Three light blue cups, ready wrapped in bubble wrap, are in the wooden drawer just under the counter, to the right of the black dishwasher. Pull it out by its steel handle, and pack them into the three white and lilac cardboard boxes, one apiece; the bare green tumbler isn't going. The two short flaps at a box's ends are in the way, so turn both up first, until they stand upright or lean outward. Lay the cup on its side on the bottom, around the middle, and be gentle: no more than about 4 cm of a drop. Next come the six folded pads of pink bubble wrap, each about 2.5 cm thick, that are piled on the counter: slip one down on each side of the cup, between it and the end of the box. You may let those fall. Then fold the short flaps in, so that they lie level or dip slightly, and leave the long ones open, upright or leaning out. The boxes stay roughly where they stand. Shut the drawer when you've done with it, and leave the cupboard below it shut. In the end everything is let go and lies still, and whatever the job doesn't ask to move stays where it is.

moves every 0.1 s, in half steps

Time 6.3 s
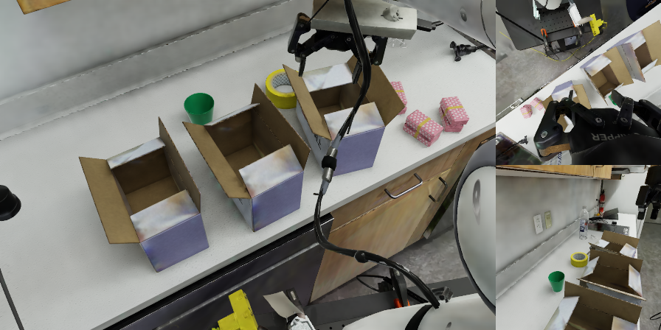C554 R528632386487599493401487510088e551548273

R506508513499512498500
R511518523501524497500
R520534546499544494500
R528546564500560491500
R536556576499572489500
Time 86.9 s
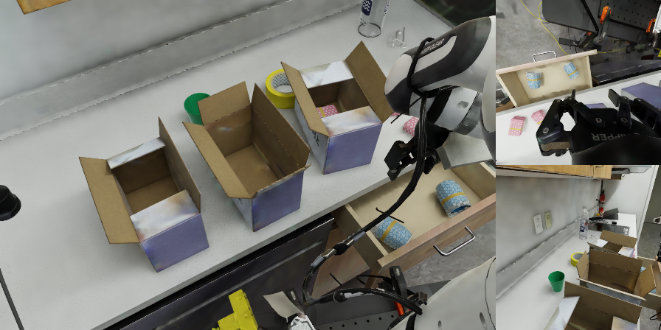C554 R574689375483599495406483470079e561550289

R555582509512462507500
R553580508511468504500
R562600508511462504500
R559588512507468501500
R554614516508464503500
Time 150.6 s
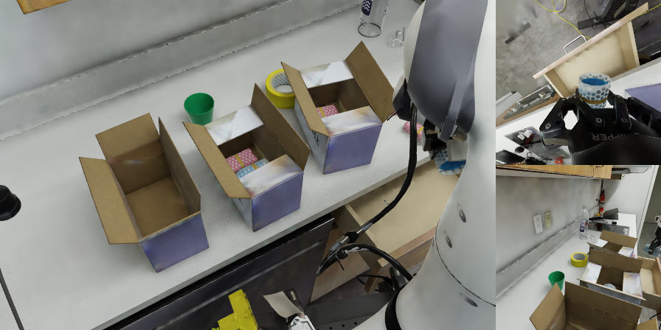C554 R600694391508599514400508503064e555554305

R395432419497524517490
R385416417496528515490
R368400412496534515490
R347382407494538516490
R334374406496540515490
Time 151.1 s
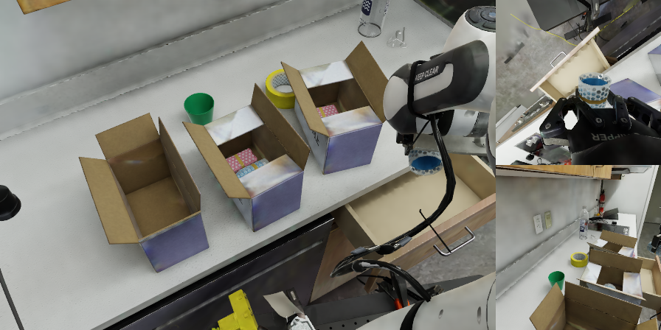C554 R580679382503599510402501520064e560549280

R333376405496542511490
R332392407495542509490
R332408412495542504490
R327430421495542504490
R320446429494542505490
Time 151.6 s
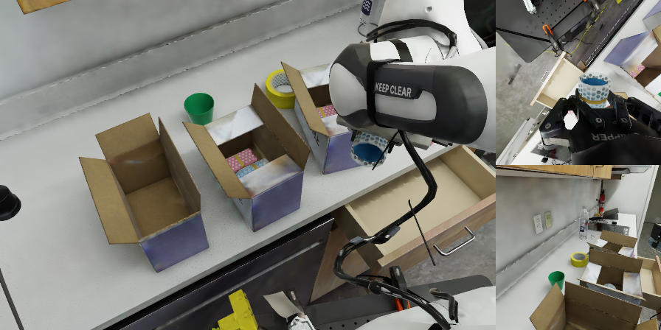C554 R547660373500600509409497542064e560551258

R317464441493542503490
R317478450492542502490
R321486463491542500490
R322492474490540498490
R321498483488540499490
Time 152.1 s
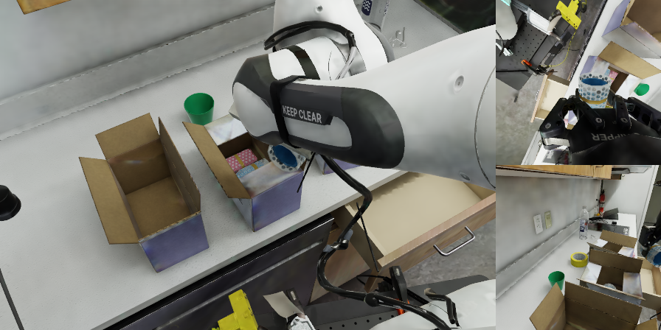C554 R511656368499600509421494560064e556550258

R320504490488540497490
R319506493488542497490
R318506496488542497490
R317504496488542497490
R317502496487542495490
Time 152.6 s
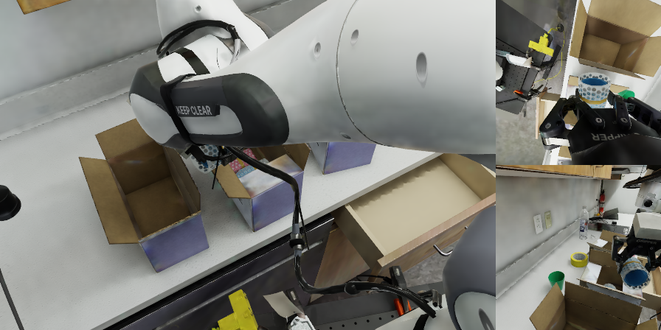C554 R475656367499600507435494576064e545548274

R321502497488540494490
R326500501488540494490
R359502503491534491490
R390502506493530490490
R439500507495522489490
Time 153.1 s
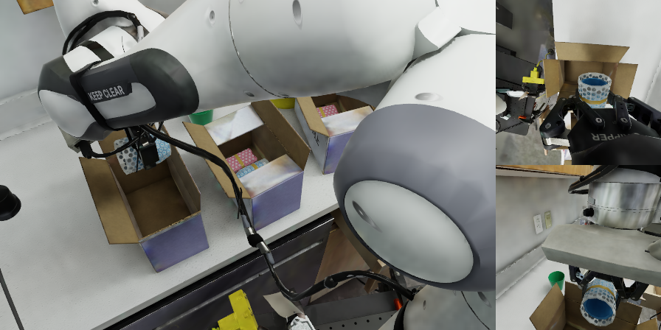C554 R444657367497600502449497586064e533551292

R478498506498516490490
R504494503499510489490
R516492497501508488490
R521490492501508488490
R521492492501508488490
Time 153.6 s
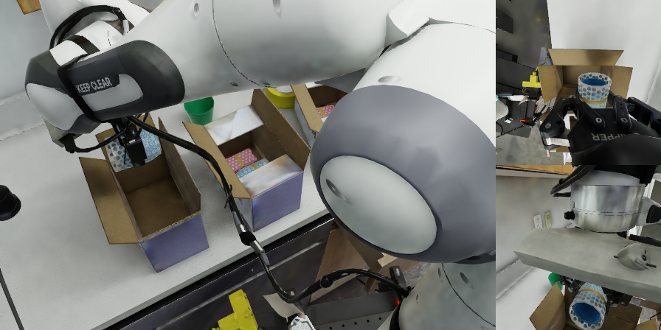C554 R441657368498600501452499588064e531553296

R516492492502506490490
R513494494501504493490
R509496496
R507496497
R506498499
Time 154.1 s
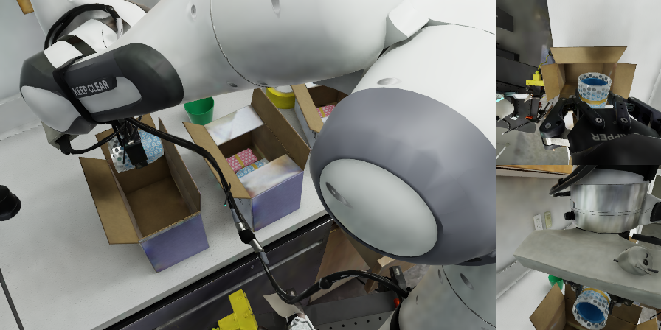C554 R442656367502600501454500589064e530553296

R504498500
hold
hold
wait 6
R501526497
R500550496
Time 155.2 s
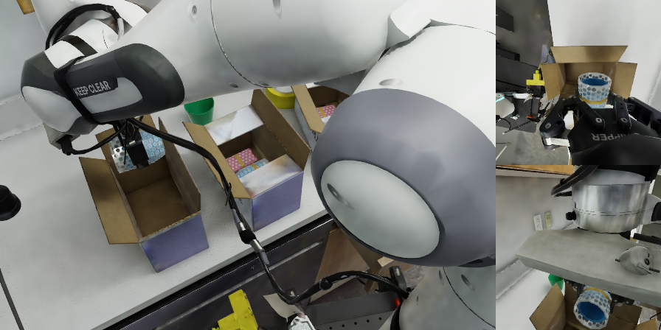C554 R443657367503600501454501589064e530553296

R496584497
R489612501
R486636504
R486650507
R487656510
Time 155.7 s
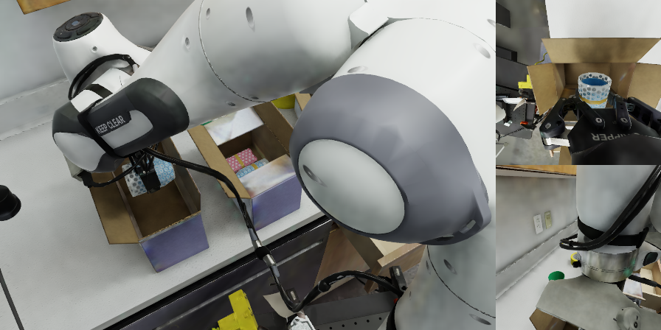C554 R445677366504600501453501588064e527556301

R487656510
R485652511
R485646510
R482622509
R481600507
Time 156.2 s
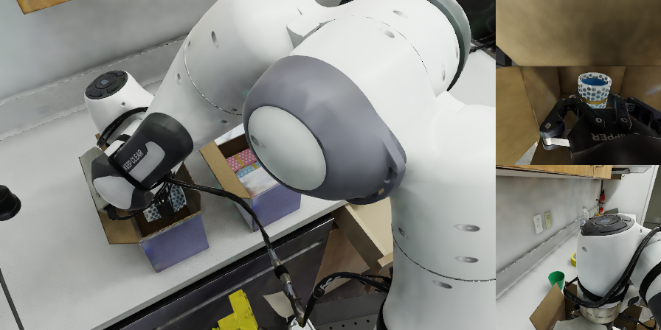C554 R446700366504600500453502588064e520563312

R481578507
R479564508
R478544510
R478528510
R478516510503502505515
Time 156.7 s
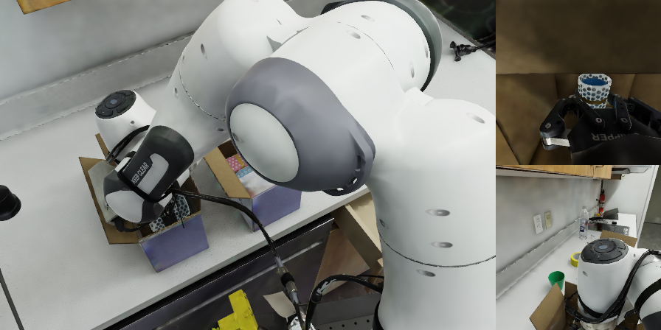C554 R446710366504600500453502588064e517567316

R477512511503502505515
R478510510503502505515
R480512509502502504509
R485514505
R488514503
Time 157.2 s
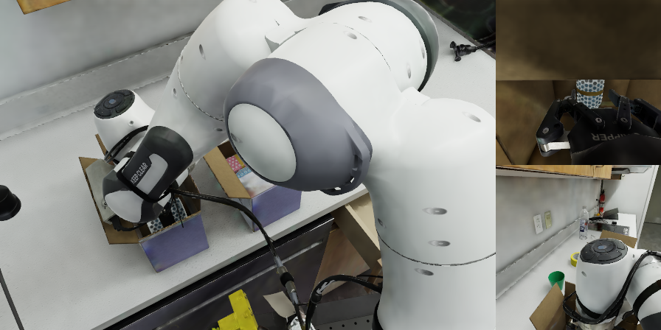C554 R444710367502600501454500589079e516568316

R492512502
R496506502
hold
hold
R502496499
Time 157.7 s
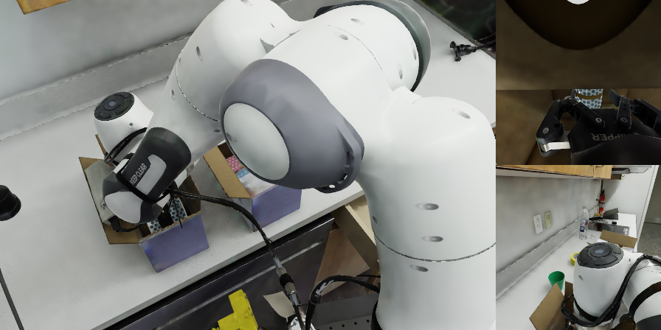C554 R443712367502600501454500589079e516569318

R502496499
R504496498
R504496498
R504496498
R504496498
R504496498
R504496498
R504496498
R504496498
R504496498
R504498498
R504498498
R503500496
R505500496
R503472496
R503442496
R502390495
R500346491
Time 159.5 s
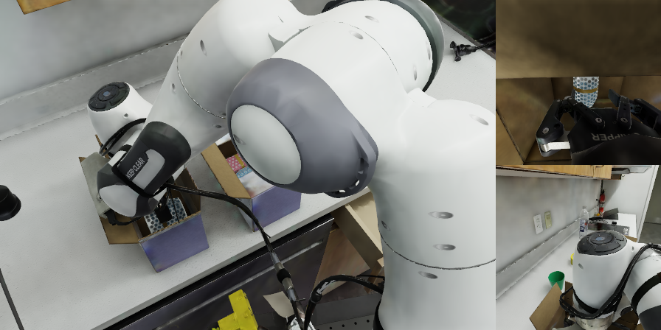C554 R443704369503600503455499589079e518565314

R498316487
R500302487
R506302488495496503500
R509308491495494503500
R560360500495482503460
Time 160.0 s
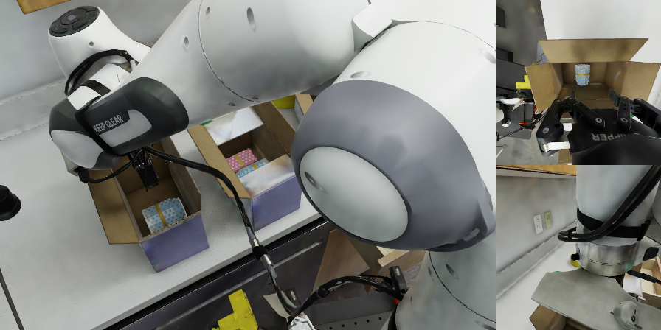C554 R444671368503600504455498589079e528555299

R608410508495470504460
R653462514494458505460
R682494515495454504460
R692506513495450504465
R689506510499448507474
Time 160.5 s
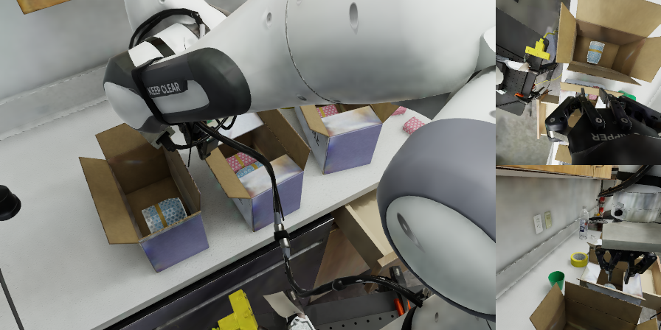C554 R470659372503600502436500577039e540549285

R680504512502446510483
R678502511503446512492
R676500511503446512500
R675500514503446512500
R672500518505446511500
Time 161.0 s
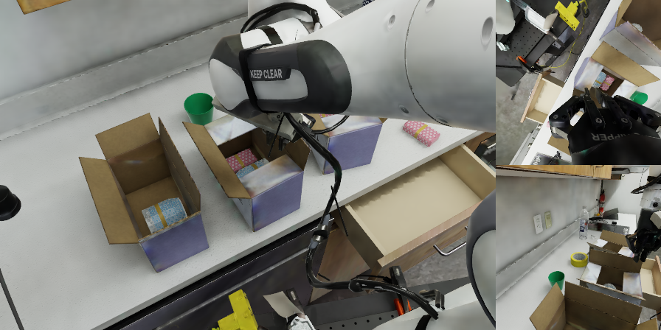C554 R510660375499600501413498549022e552548272

R672500522506444508500
R676500525508444507500
R677500528507444506500
R681500531506444504500
R682500533508444503500
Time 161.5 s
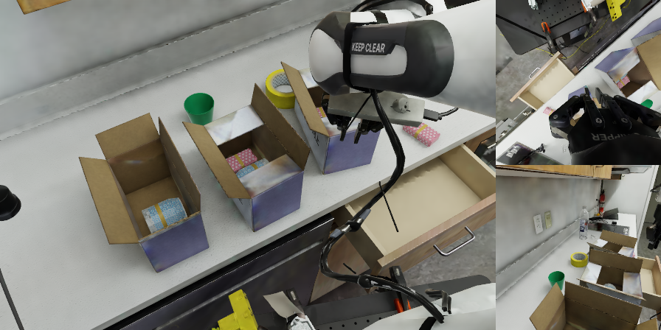C554 R544661378493600501402493518022e559549267

R684502532508444503500
R685504534508446503500
R687518530508448503500
R690534527507450501500
R686560513508454503500
